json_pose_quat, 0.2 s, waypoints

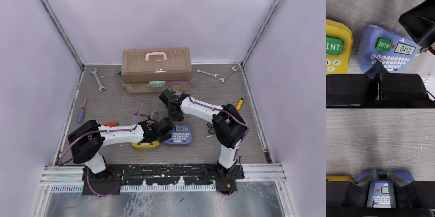R 284 -71 58, 36 -2 -93, -2 -100 2, 26. L 184 -33 59, 48 -31 -82, 31 -82 49, 0. Camera -171 -9 972, 50 1 -87, -1 -100 -1
{"right": {"position": [0.284, -0.071, 0.058], "rotation": [0.009, 0.983, -0.010, 0.183], "gripper": 0.026}, "left": {"position": [0.184, -0.033, 0.059], "rotation": [0.212, 0.930, 0.215, 0.209], "gripper": 0.000}}

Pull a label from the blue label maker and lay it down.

{"right": {"position": [0.284, -0.072, 0.028], "rotation": [0.008, 0.984, -0.005, 0.179], "gripper": 0.012}, "left": {"position": [0.174, -0.012, 0.041], "rotation": [0.186, 0.938, 0.210, 0.202]}}
